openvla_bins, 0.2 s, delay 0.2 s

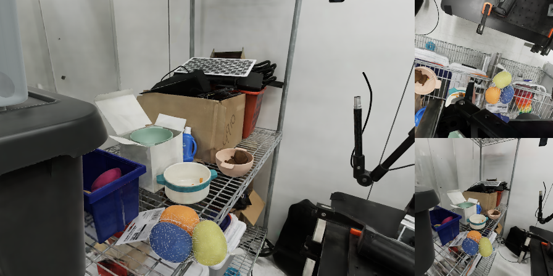R 193 -199 327, -2 95 31, -19 30 -93, 89. Camera 372, 3 -93 -36

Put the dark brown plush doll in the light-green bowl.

118 144 171 131 93 117 229
